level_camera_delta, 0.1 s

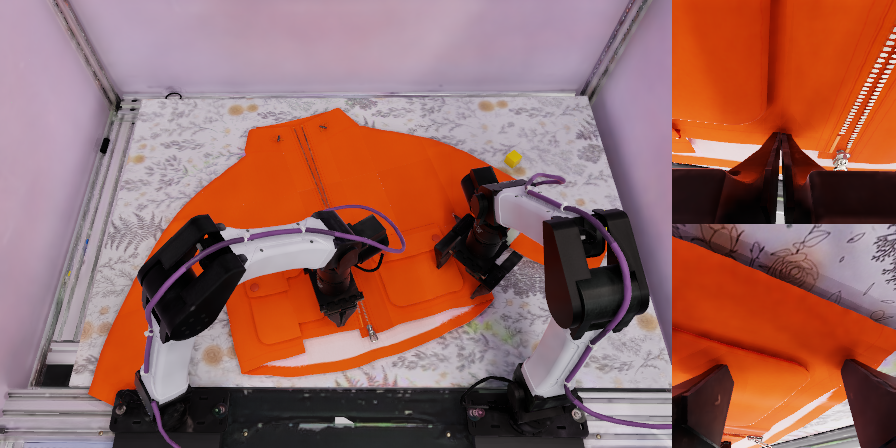R 226 949 426, -2 100 0, 70 1 -71, 81. L -12 942 343, -3 100 -1, 95 4 32, 0. Camera 971, -1 86 50, 100 2 0

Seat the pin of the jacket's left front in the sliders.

R502513497499500499499 L511507480501498498500
